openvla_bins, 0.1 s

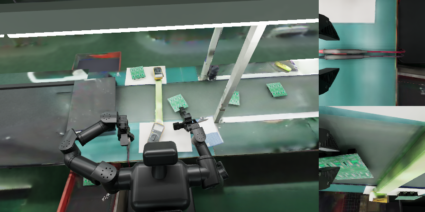R 178 34 1517, -21 -44 88, -13 -88 -47, 32. L -235 249 1339, 0 53 85, -100 6 -3, 54. Camera 1319, -1 -55 -83

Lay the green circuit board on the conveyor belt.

128 127 125 128 128 128 76 128 128 128 128 128 128 131
